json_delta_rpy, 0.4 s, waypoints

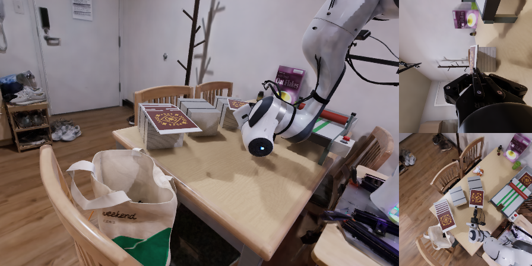R 574 15 160, 62 -78 -3, -2 2 -100, 4. Camera 152 821 439, 58 -70 -42, -71 -68 15

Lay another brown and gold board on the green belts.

{"arm": {"position": {"x": -66.0, "y": -52.8, "z": 20.9}, "rotation": {"roll": -1.1, "pitch": -0.3, "yaw": -12.0}, "grip": 0.00}}
